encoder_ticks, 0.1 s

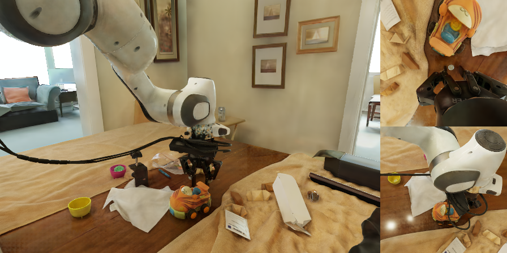R joints -6 44 13 -92 -13 134 -13, 689 63 21, 0 1 -100, -44 90 1, 42. Camera 203 -447 417, 63 73 -27, 75 -66 -1
1977,2546,2199,1003,1902,3572,1898,42

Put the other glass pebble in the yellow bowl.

1981,2559,2193,1007,1896,3583,1906,42
